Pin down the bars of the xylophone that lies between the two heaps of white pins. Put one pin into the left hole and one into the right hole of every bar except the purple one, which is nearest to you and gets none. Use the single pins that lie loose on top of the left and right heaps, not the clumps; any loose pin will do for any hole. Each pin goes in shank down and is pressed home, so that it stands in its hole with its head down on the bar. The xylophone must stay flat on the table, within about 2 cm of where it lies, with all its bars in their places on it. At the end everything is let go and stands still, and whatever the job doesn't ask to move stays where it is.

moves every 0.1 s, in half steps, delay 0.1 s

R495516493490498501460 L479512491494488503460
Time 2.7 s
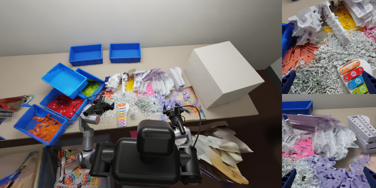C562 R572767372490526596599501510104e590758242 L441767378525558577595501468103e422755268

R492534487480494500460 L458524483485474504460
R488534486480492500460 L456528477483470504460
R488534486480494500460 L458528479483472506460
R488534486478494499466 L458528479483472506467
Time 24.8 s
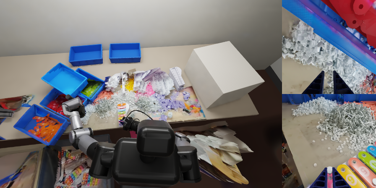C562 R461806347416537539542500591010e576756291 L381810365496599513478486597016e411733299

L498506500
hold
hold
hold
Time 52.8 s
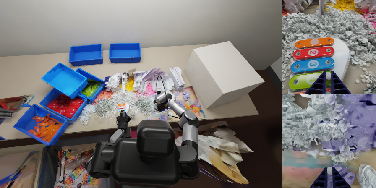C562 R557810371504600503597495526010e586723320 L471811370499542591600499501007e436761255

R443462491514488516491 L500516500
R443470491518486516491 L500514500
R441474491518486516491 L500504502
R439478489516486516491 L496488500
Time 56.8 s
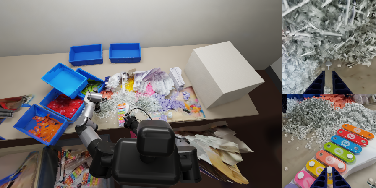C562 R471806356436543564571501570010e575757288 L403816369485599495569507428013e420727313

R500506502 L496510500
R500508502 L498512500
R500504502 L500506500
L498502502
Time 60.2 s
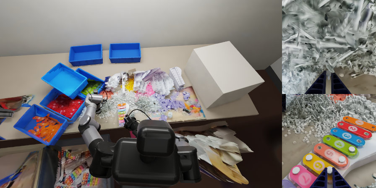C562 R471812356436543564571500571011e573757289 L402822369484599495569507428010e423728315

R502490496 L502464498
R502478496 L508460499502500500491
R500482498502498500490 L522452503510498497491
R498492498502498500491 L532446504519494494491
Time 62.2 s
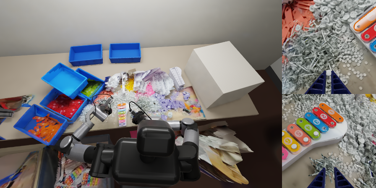C562 R493799361450566556561481577015e589735311 L435797374504584554587524456010e402732281

R559494511495490473500 L536498504517494490491e518536470
R550486520498494480500 L534500500513496490491
R548488516498492480500 L532500498513496492491
R563496514495488475500 L536500502517496490491
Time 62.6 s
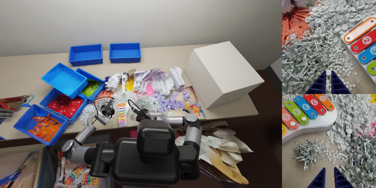C562 R503798363459575551553474581015e592727315 L441796375507577563589523461010e404738276

R556492519496490479500 L534502498513498490491
R556496519494492479500 L531504498511496489491
R566500518493490475500 L536504502516496488491
R562498522496490479500e514476504 L532506500513496490491
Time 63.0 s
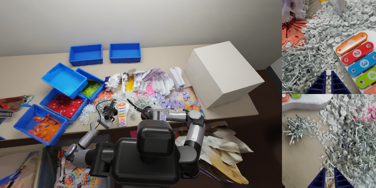C562 R516797365468584544541471586015e595718319 L448796376511569572592520467010e409744270

R560502519494490479500e512482501 L531508498513496490491
R566506518491490477500 L534506500516498488491
R560502521494490481500 L531510498511498489491
R562506522494490481500 L527510497512496487491
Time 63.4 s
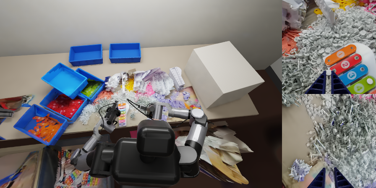C562 R529798368479591536529470591015e597712320 L455797376515559579594516470010e415750264

R568510518491488477500 L530510500516498486491
R558508517492490481500 L522514499511498489491
R556510519490490481500 L523516497511498489491
R566516518487486474500 L528514499518498486491
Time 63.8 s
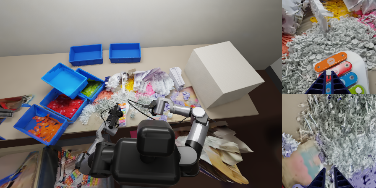C562 R541800371489595528516474595015e597709321 L461798377519549585596511473010e422754258

R550510516492490481500 L519516496511498489491
R551516514490490483500 L516518498509498489491
R561524515485484476500 L524516503514498488491
R543516513492492485500 L514518498505498493491
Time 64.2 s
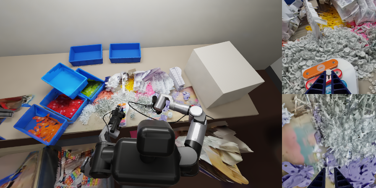C562 R552803374501598518502482598015e593708322 L467800377522537590597505475010e430758254

R533516512493494489500e484518502 L508518499503498494491
R539524511490488487500 L512516501507498493491
R530520506493494489500 L508514499505500495491
R524518505495498491500 L504514497
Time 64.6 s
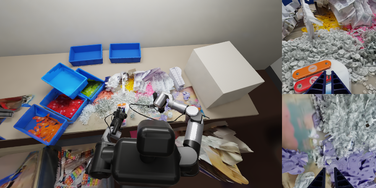C562 R559807376510599512494489599015e589711323 L470803378523531592597501476010e436760252

R524524505495496493500 L506514499502500498491
R520518504497498496500 L506512501
R514518502 L502512500
R510518501498498498500 L502510500
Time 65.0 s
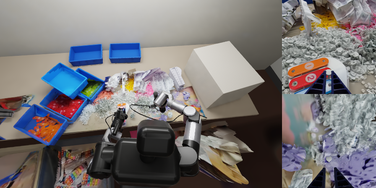C562 R563810377513599509492492599015e586713323 L471805378523530593597500475010e438761252

R512518499 L502508500502500500491
R508514501 L502508500
R506514501 L500510500
R506514501 L500508500
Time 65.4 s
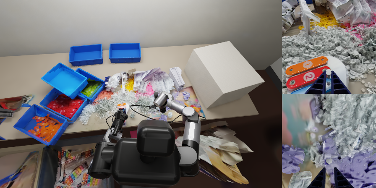C562 R564813377514599508491493599015e585714323 L471807378523529593597500476010e440761252

R506514501 L500508500
R506514501 L500508500
R504510500 L500504500
R504506500
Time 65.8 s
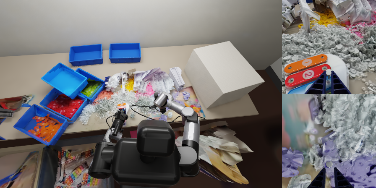C562 R564815377513599508491493599015e585716323 L472808378523529593597500476010e440762253

R502504500
hold
R504502500
R504502500
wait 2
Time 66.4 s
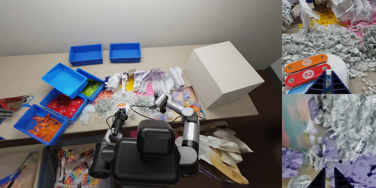C562 R565815377514599508491493599015e584716323 L472808378523529593597500476010e440762253

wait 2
R502504500 L500506498
R502508500 L498510498
R502508500 L496510498
R502508500 L498508500
R502510502 L500508500
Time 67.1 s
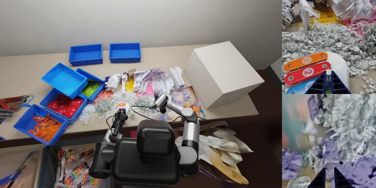C562 R565817377514599509491493599015e584717323 L471810377523529593597500475010e441762253

R502510500 L498508500
R502508500 L498508500
R502508500 L500510502
R500506500500500500484 L500512500
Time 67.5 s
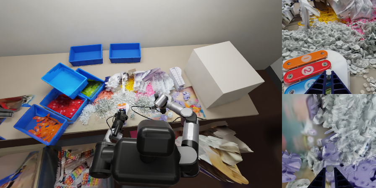C562 R566818377514599509491493599015e584718323 L471811377523529593597500475010e441762253

R500502500500500500484 L498512500
R500500502500500500491 L498508500
R500500500500500500491
R498500500500500500491
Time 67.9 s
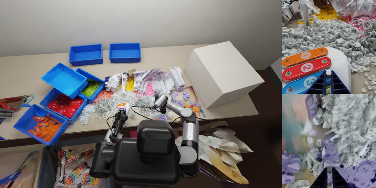C562 R566819377514599509490493599010e583718323 L471813377523529593597500475010e442762254

hold
R498494500 L500500500500500500514
R498486500 L500500500500500500506
R496478502 L500490500
R492474501 L500480500
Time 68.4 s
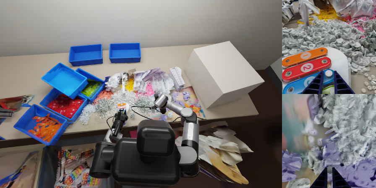C562 R565817377514599508490493599010e584717323 L471813378523529593597500476017e442762254

R484470500 L500484498500500498491
R480468498502502504491 L500496498498500498491
R468466496503502508491 L500510498
R462464495503502510491 L500516498
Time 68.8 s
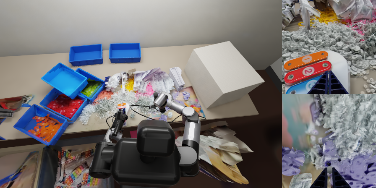C562 R562812376512599509492492599010e586714323 L471811378523529593597500476004e441762253

R452466496504504515491 L500514498
R450468496506506517491 L500506500
R448474494506504519491 L496488500
R448476494506504519491 L492470497
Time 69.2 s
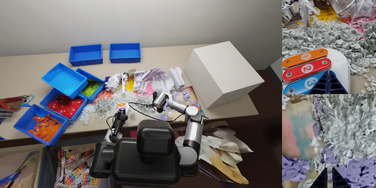C562 R553805375502599512496488599010e589711323 L471812378523529593597500476003e441762253

R447480492506506519491 L477458493491496489513
R445482491504506519491 L465456490482492480513
R445484491504504519491 L463462491481490478507
R443486491504504519491 L469470492479488475500
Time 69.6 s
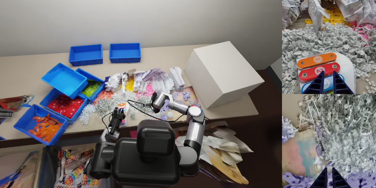C562 R542801374489598516503484599010e592710322 L465805376522535591597488481016e432759252

R443488489504506519491 L467478492477486475500
R443488491504506519491e503520494 L467480492479484477500
R443488491504504517491e501522494 L465484492479484477500
R441490489502504516491 L465486492477484475500
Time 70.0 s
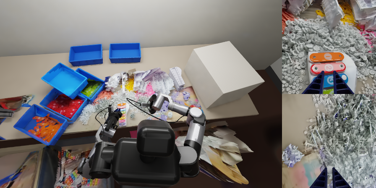C562 R530799372477595520509482598010e593712321 L458801375520547586594467496016e424755253

R441492491502504518491 L461486493477482477500
R443492491502504518491 L461484493478482479500
R441494489502504516491 L461486493480480480500
R439494491502504516491 L459488493480478480500
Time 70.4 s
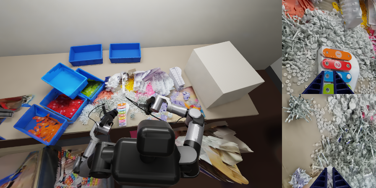C562 R518798371466591522515482597010e592716321 L450799373518558579586452516016e419752255

R441496489502504516491 L457490493478478479500
R443496491502504516491 L455490493478478479500
R441498489500502518491 L455492493480476481500
R441498491500504518491 L451496492480476481500
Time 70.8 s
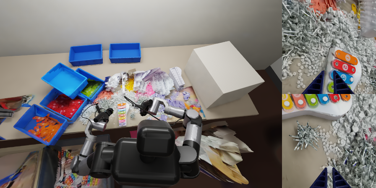C562 R506797368456586525520483596010e589720320 L441797371515568572573444538016e415750257

R444500493502506516491 L453496490480476481500
R445500491502504516491e483536488 L449496492480474483500
R443502489500504518491e484538486 L451498490480472483500
R441502491500504520491 L451498492480472485500
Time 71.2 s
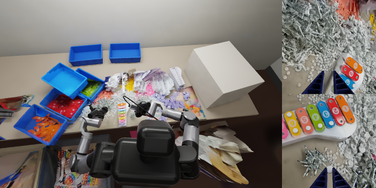C562 R493797367446580527525485596010e586725319 L431797368512577563556442559016e413748261

R444504493500504518491 L453500490480472485500
R447506492500504518491 L451500492482472486500
R449508492500504520491 L451502490481470488500
R450508494498506520491 L451502490481470488500e499498526
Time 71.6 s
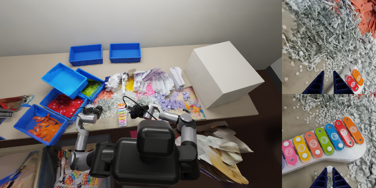C562 R481798365436571529529488595010e582732316 L421797366508584553535447578016e411747265

R456510495498506518491 L455504491481470488500
R460508495500504516491 L455506493481468488500
R466510496498502514491 L455506491481468490500
R468510496498502514491 L455506491483468492500
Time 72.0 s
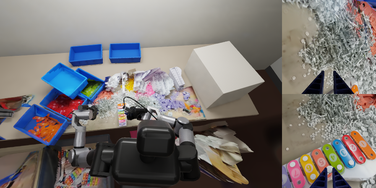C562 R472799363428562530533493594010e578737313 L412798364505590542511457590016e411746271

R474512497499502512491 L457508491483468492500
R476514497499502510491 L457508491483468494500
R478512499499502508491 L459508493483466494500
R480512496499502508491 L461510491483466494500
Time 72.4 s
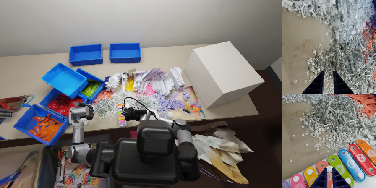C562 R466801363423556531535497594010e574741311 L403800362501595531486469594016e410744277

R484512498499502506491 L461512491482466496500
R486514498500500504491 L463512491484466498500
R488512499500500504491 L467514492484466498500
R490510499 L467516492484466498500
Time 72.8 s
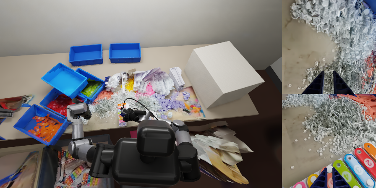C562 R462803362421553531536499593010e571742309 L395803360498598519461481590016e410741284

R490510499500502502491 L465520492484466500500e494478532
R492510499 L465524492484466502500e496476534
R496510500e493492507 L469526492488474503500
R496508502500500502491e495490509 L477524493492482501500
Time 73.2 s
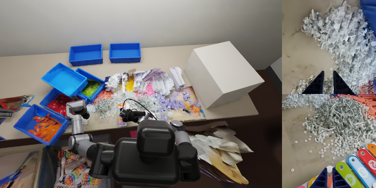C562 R460805361420551531536500593010e569743309 L388808359494600507440491579016e410738290

R498506504 L485516494496490502500
R500506502 L490514499498494502500
R498504500 L492516499498496500500
R498504502 L494516497498496500500
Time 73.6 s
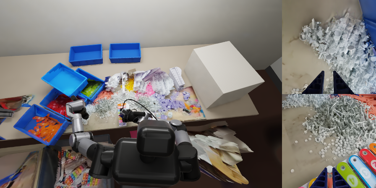C562 R459807362420551531536500593010e568742310 L384811358493600504434492575016e411737293

R498504502 L496512498
R500502502 L498512500
R500504500 L498512500
R500504502 L500512498
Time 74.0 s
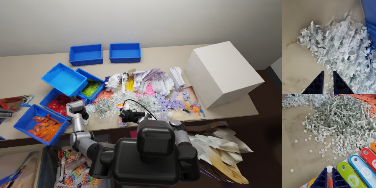C562 R459808361420551531536500593010e568742310 L383814358493600503433493574016e411737294

R500506502e497490508 L500512498
R500502502 L500508500
hold
hold
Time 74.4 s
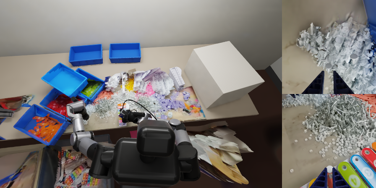C562 R459808361420551531536500593010e567741311 L383816358493600503433493574016e412737295

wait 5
R502500500 L498504500
R502502498 L498508498
R502502498 L498510498
R504502497 L498510498
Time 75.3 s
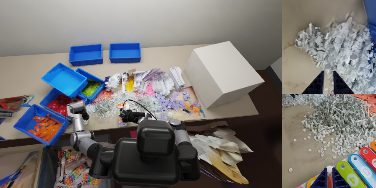C562 R459808362420551531536500593010e567741311 L383817358493600503433493574016e412737295

R504504497 L500512500
R504504498 L500510500
R502506498 L500508498
R500510500 L500508500
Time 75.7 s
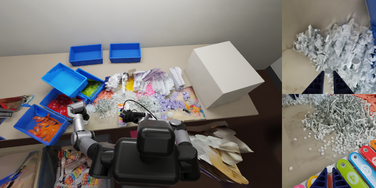C562 R460809361420551531536500593010e568741310 L383819358493600503433493574016e413737296

R498512500 L500506500500500500484
R498512500 L500502500500500500484
R500512500 L500500500500500500491
R500512500e491490509 L500500500500500500491
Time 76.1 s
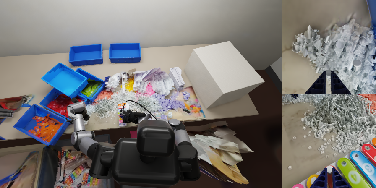C562 R460811361420551531536500593010e567741311 L383820358493600503433493574010e413738296

R500508500e495490507 L500500500500500500491
hold
hold
hold
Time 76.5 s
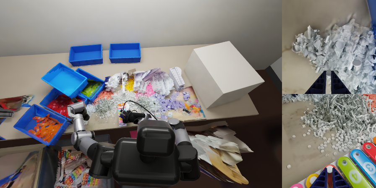C562 R460812361420551531536500593010e566740312 L383820358493600503433493574010e413738296

R500500500500500500514 L500492500
R500500500500500500506 L502482500
R500490500 L502472500
R500480502 L504468502
R498484500500500502490 L512464503504506502491
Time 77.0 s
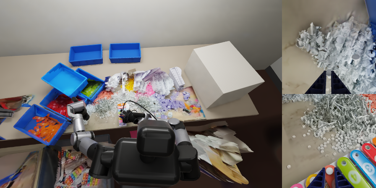C562 R460811362420551531536499593016e566740312 L384816358493600503434493574010e412738294

R498494498500500500491 L518458504506512503491
R500510498 L521462507507516505491
R500518500 L521466509511518505491
R502514500 L524474505511520505491
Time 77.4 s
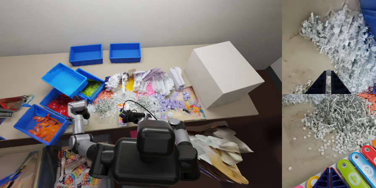C562 R459810361420551531536500593004e567740311 L388809359491599508441488580010e410739290

R502506500 L524480503509520507491
R504484500 L526484505509520507491
R506468499498500502500 L524486505509520507491
R517460496483510504512 L522488505509520509491e487498470
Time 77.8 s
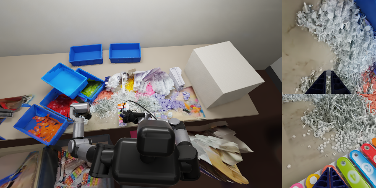C562 R460810362420551531536499593004e568740311 L393804360488598517454479586010e409741283

R525462493473516503512 L524488505509520509491e487496472
R525466495469518502507 L522486503509520509491
R523474495469518502500 L524486503509520509491
R523480495469520502500 L526488505509520511491
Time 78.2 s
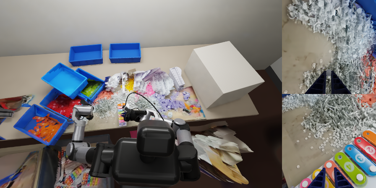C562 R465803361423556530546517587015e574740311 L398802361485595526469470590010e408741278

R523486495469522502500 L528490505509520511491
R521486496471522503500 L530492506507518511491
R523488497472522501500 L528492505507518511491
R523490497472522501500 L532492506509520511491
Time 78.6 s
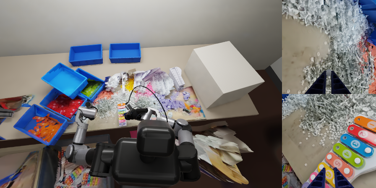C562 R470800360427562529559536572015e577740311 L403800363481592534484463592010e408742274

R525490497472522501500 L530492504509518511491
R527492495472524501500 L532494504507518511491
R527490495474524501500 L532494506507518513491
R527492495474524501500 L534494506507518513491
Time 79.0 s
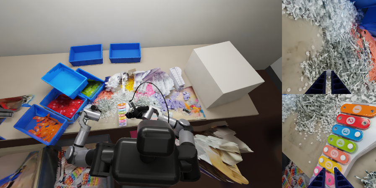C562 R476799359432568527570550551015e579740310 L409798364478588542500457590010e408743271

R527492497474526501500 L534496504507520513491
R527494495474526501500 L534496504507518513491
R529494495474526501500 L534496504507518513491
R531496496474526501500 L536496506507518513491
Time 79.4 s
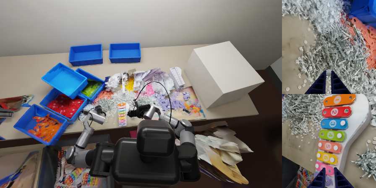C562 R481798358437573525578558525015e581740310 L415797366475583550517453587010e408744270

R531496496476526499500 L534498504507516513491
R531496494476526499500 L534500506506516515491
R531496496476528499500 L534500504504516515491
R531498496476528499500 L537500507504518515491
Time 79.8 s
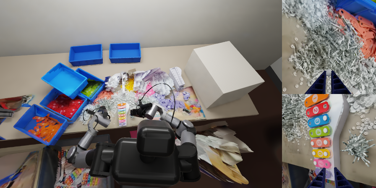C562 R488797357442578523580560498015e584740309 L421796367472578556532452582010e410745269

R531498496478528499500 L535498508506516515491e517516496
R533498494478530499500 L536500506506516515491e519518496
R533500494478530499500 L534500504506516515491
R531500496478528497500 L534502504506514517491
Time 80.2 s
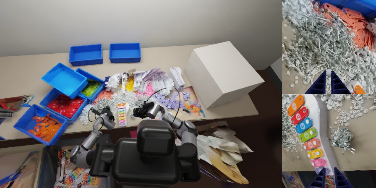C562 R494797356448583521577556470015e586741308 L428796369470571563547453575010e413748269

R531500496478530497500 L534502506504514517491
R531500496480530498500 L534504504504514517491
R533504496482530498500 L530504506506514517491
R533504496482532498500 L532506504504514517491
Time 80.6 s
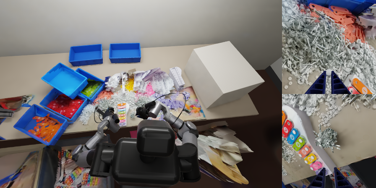C562 R501797355454587519568548445015e588741307 L434796370468564570560457567010e415750270

R533504494480532498500 L528504505504512517491
R531502496482530498500 L528506503504512519491
R531504496482532496500 L528508503504512519491
R531506496482532496500e498514486 L528508503504512519491
